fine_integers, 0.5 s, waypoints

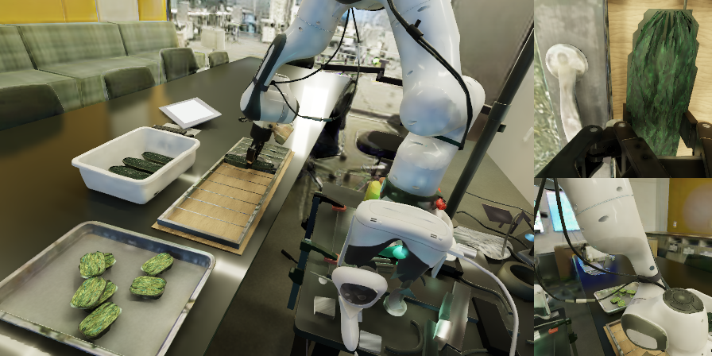R 512 -226 56, 18 1 -98, -9 100 0, 45. Camera 123 716 586, 28 -82 -50, -92 -38 12
51164,-22615,5562,-1338,29556,61,4496

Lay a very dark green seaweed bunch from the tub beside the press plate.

52017,-23304,4192,-1262,29409,43,438
